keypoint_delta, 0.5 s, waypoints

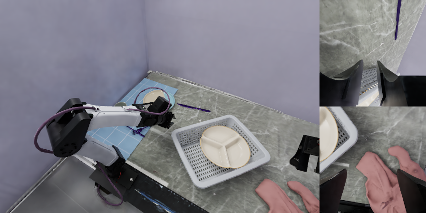R 470 470 185, 21 76 62, 95 -1 -31, 86. L 57 605 469, 33 72 61, 37 -69 62, 24. Camera 703, -1 73 68, 100 1 0

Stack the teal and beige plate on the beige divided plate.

R500500500496500501504500498 L471524546462463540479479538
